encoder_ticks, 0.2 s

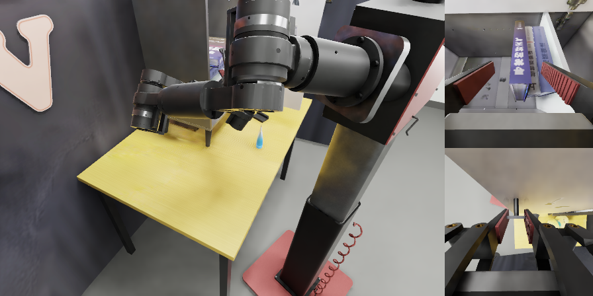R joints -53 26 111 -102 116 128 -45, 380 -342 566, -11 32 -94, 95 31 0, 29. L joints 25 67 12 -100 38 84 -32, 561 29 428, 90 -44 1, 2 1 -100, 84. Camera -227 733 855, 56 -51 -66, -67 -74 0
1446,2339,3310,892,3363,3509,1533,29,2336,2808,2188,914,2482,3004,1687,84

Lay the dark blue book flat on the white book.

1446,2339,3310,892,3363,3509,1533,18,2324,2941,2145,969,2396,3111,1759,85
